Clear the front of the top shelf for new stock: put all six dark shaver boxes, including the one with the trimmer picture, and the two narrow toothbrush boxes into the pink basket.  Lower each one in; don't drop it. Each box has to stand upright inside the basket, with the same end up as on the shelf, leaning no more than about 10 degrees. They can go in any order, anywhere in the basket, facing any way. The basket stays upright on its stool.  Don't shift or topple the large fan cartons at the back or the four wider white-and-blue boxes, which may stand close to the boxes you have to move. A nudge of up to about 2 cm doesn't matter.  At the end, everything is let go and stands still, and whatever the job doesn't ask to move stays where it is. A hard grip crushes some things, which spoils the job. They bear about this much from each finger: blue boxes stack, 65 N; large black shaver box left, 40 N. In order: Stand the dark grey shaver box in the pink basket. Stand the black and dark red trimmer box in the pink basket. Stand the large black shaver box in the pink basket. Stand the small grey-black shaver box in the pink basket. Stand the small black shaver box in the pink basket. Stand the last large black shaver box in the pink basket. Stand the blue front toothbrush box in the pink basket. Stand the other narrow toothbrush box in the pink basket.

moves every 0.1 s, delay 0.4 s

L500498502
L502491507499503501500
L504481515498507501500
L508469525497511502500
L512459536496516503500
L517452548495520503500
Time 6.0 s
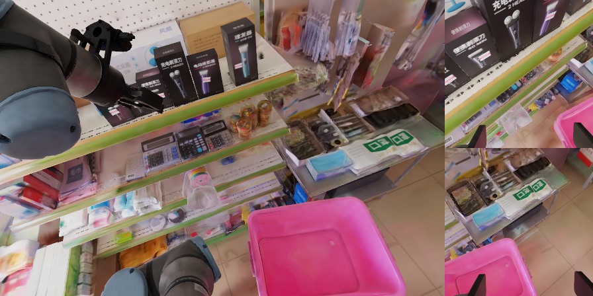C552 R609584296516587546595499470087 L439584352516588545594500466088

L524448559495523504500
L531448570494527505500
L540452579494529505500
L549460585493531506500
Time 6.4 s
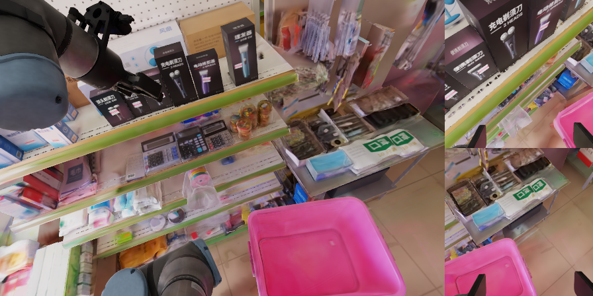C552 R609584296516587546595499470087 L441578357518589542591501459088

L559470588493532506500
L568481588493532506500
L575493584494532506500
L580503578494531506500
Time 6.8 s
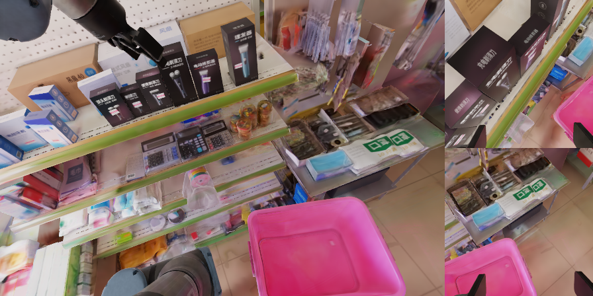C552 R609584296516587546595499470087 L447565372523591533580502440088

L582512569495529506500
L580518558495527505500
L573522547496523504500
L562522535497519504500
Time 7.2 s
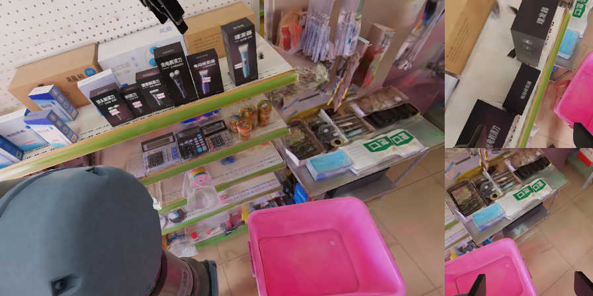C552 R609584296516587546595499470087 L462559393526594521562501421088

L546518524498514503500
L530513515499509502500
L518508508499505501500
L509504504
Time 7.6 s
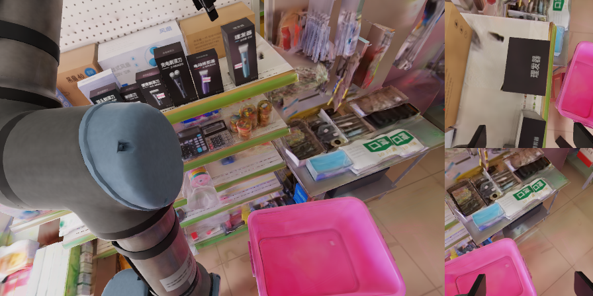C552 R609584296516587546595499470087 L481562408525596512542500409088

L505502502
L502501501
hold
hold
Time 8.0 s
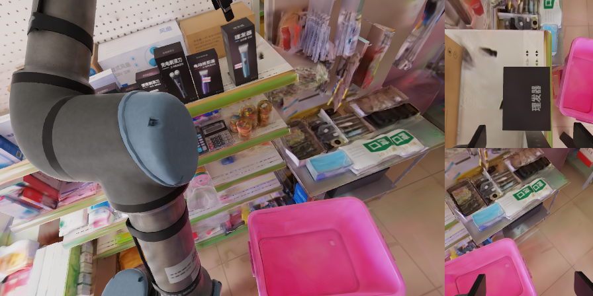C552 R609584296516587546595499470087 L490566413524597508534500406088

hold
hold
hold
hold
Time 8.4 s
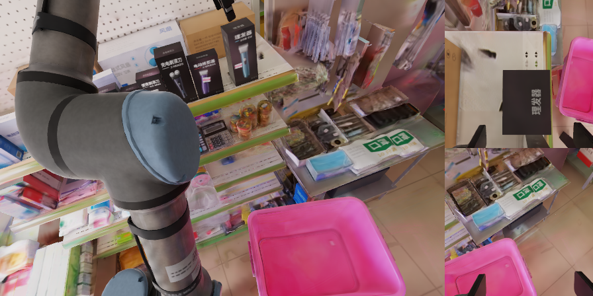C552 R609584296516587546595499470087 L491566413524597508533499406088

L504510503
L512531507500501500500
L521553509
L523558507500502500500
L518546504
L512531502
L507516500
L503507500
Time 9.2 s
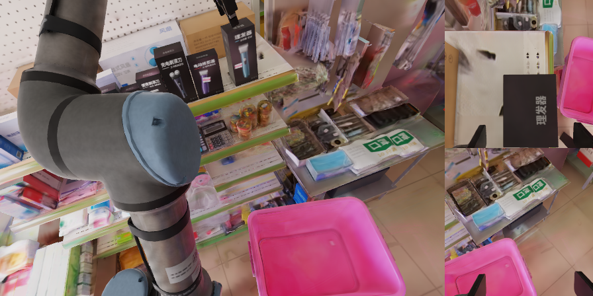C552 R609584296516587546595499470087 L493573415524597507533499405088

L502502499
hold
hold
hold
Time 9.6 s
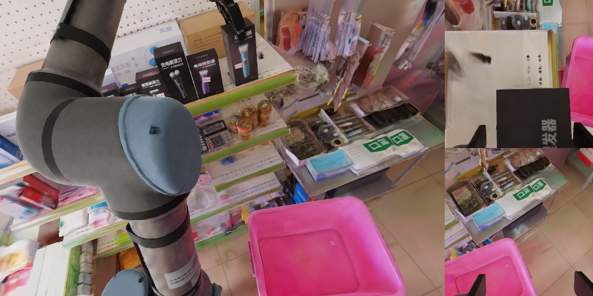C552 R609584296516587546595499470087 L497582416524597507531499405088

hold
hold
hold
hold
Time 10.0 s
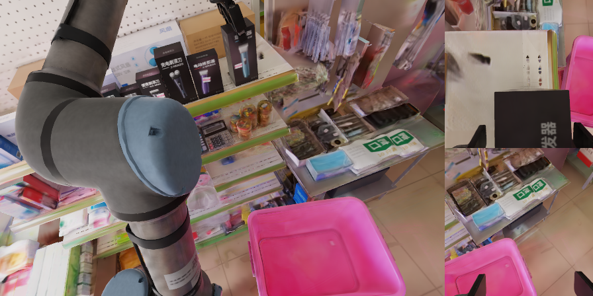C552 R609584296516587546595499470087 L497582415524597507531499405088

hold
L499500500500500500460
L499500500500500500460
L499500500500500500460
hold
L500500500500500500460
L500500501500500500460
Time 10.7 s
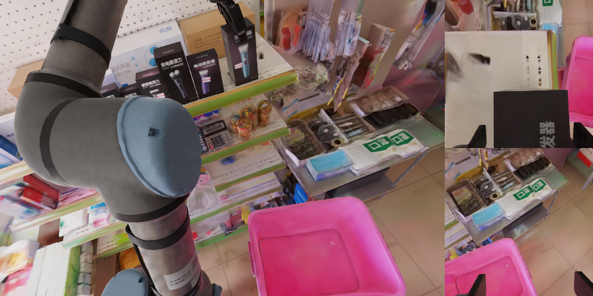C552 R609584296516587546595499470087 L497582415524597507531499405088

L500500501500500500460
L500500501500500500460
hold
hold
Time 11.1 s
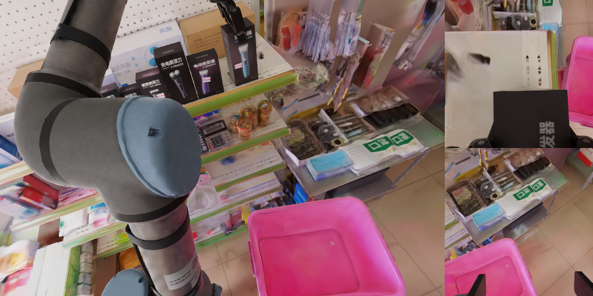C552 R609584296516587546595499470087 L497582415524597507531499405063

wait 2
L500495500
L500489500
L500483499
L500479499
L500483499
L500488499
L500493500
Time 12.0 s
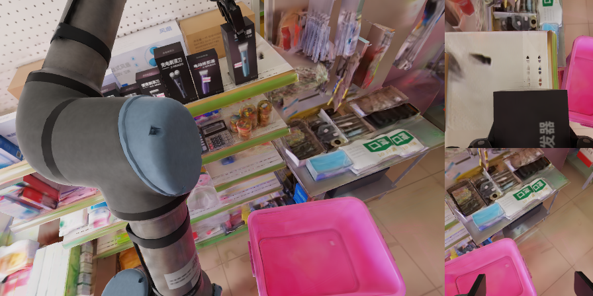C552 R609584296516587546595499470087 L497581415524597507531499405063

L500496500
hold
hold
hold
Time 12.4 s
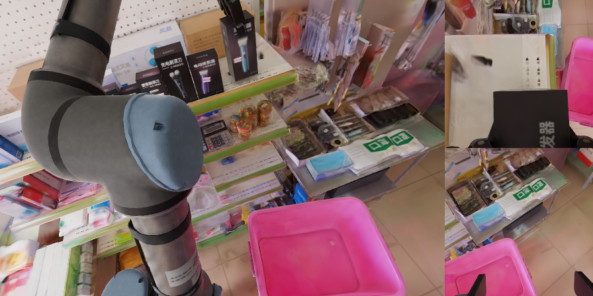C552 R609584296516587546595499470087 L497577415524597507531499405063

hold
hold
hold
hold
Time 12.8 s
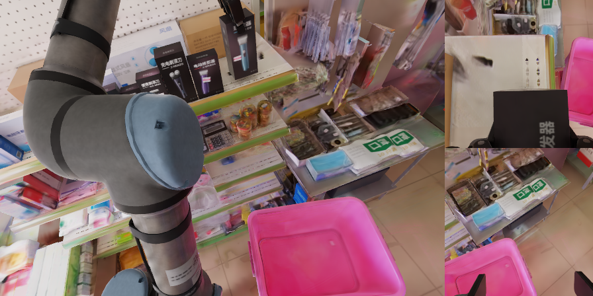C552 R609584296516587546595499470087 L497576415524597507531499405063

hold
hold
hold
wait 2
L511493476501506500490
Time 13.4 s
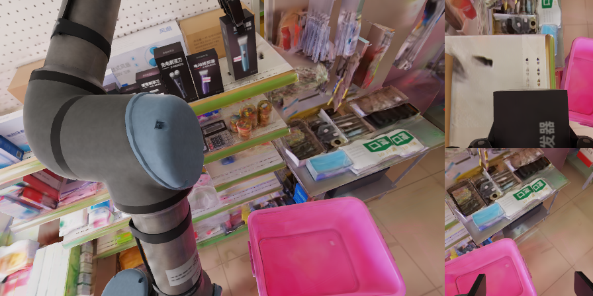C552 R609584296516587546595499470087 L497576415524597507531499405063

L532482425500518500490
L549475373500531500490
L544478383500528500490
L538482385500527500490
L524490421500518500490
L515495449500512500490
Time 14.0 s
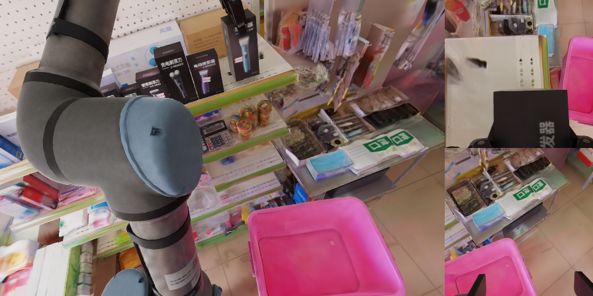C552 R609584296516587546595499470087 L500575409525597506526499403063

L508498472500507500490
L504499486500503500490
L502500493
L501500497
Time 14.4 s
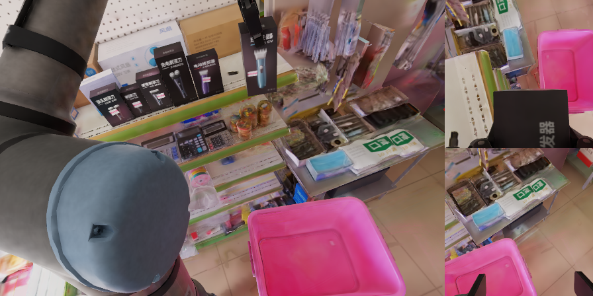C552 R609584296516587546595499470087 L509570382525597501504500400063

hold
hold
hold
hold
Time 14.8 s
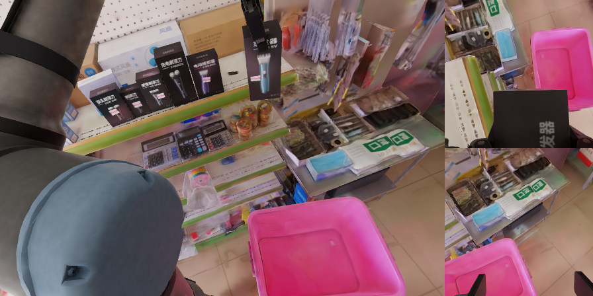C552 R609584296516587546595499470087 L510569377525597500500500400063

L503505502500502500490
L511519504500506501490
L524542506500513501490
L539570507500521502490
L553600503500529502490
L566627495500536502490
L554606493500530502490
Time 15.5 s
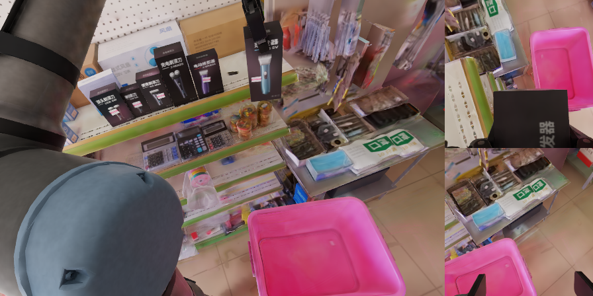C552 R609584296516587546595499470087 L512570377525597499498500400063

L559624480500535501490
L542593482500526501490
L548616468500532501490
L552639450500538501490
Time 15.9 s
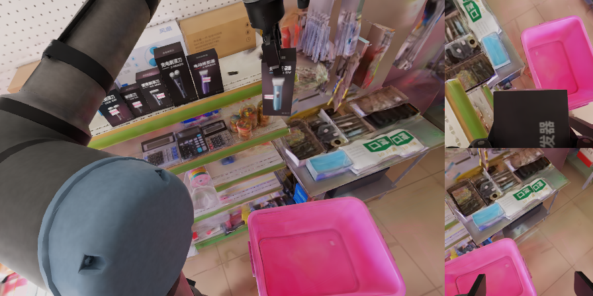C552 R609584296516587546595499470087 L523591378523597494477500403063

L542616455500532501490
L542635436500538501490
L528599450500528500490
L527617431500534500490
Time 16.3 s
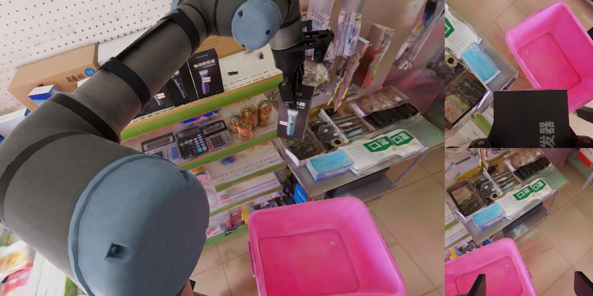C552 R609584296516587546595499470087 L536617373520597489453499412063

L518588446500526500490
L515606426499532500490
L509616410499536500490
L505594424499530500490
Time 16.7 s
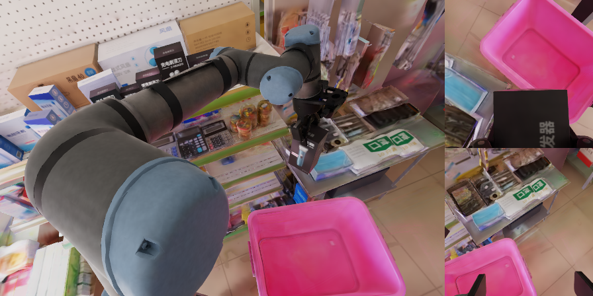C552 R609584296516587546595499470087 L546647360516597483429499429063

L498598414499532500490
L490593411498532499490
L490572430498525499490
L486567430498525499490
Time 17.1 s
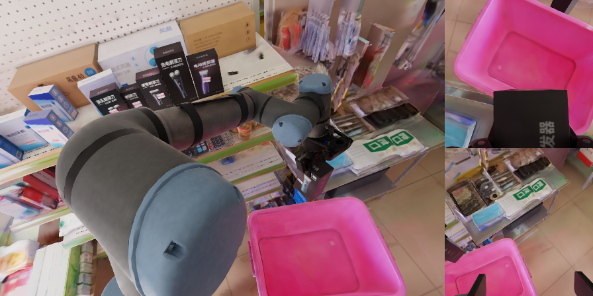C552 R609584296516587546595499470087 L550672343511597479414499450063

L484556438499521500490
L486545449499517500490
L489531464499512500490
L493519478500507500490
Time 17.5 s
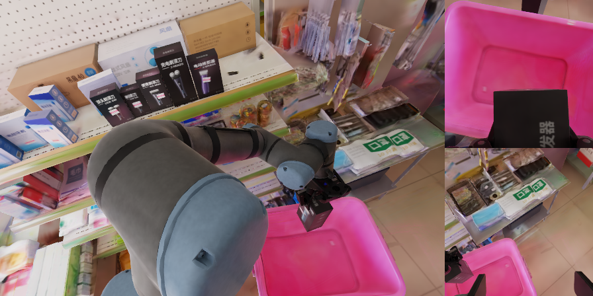C552 R609584296516587546595499470087 L549693323506597476404499473063

L496511489500504500490
L498506495
L498504498
L499503499
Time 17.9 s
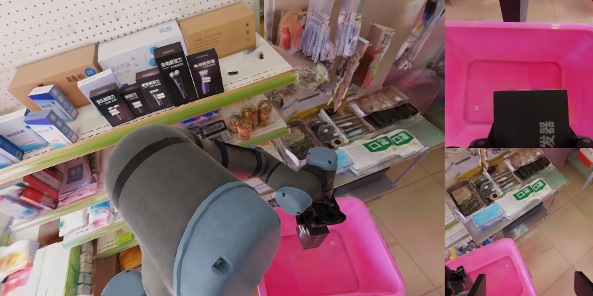C552 R609584296516587546595499470087 L546704311503597475401499488063

L499502500
hold
hold
hold
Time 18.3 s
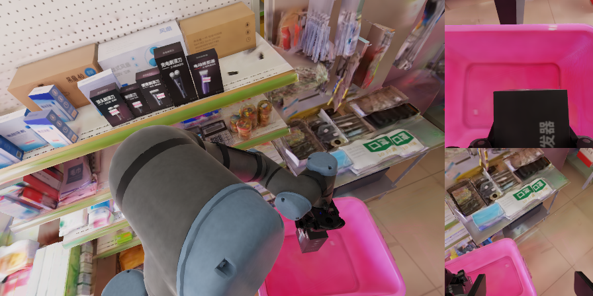C552 R609584296516587546595499470087 L545706309502597475400500490063

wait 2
L500505503
L501522509
L500548518
L498579528
L492610534
L483637534
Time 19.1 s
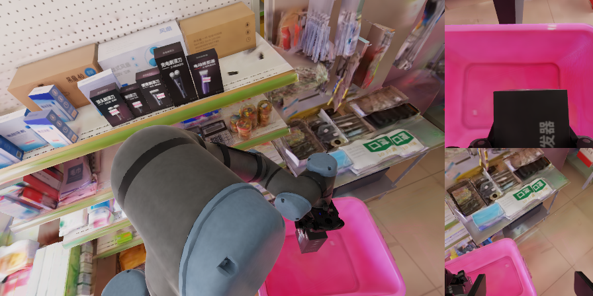C552 R609584296516587546595499470087 L545707309502597474400499490063

L484612526
L475625520
L466633513
L470607508
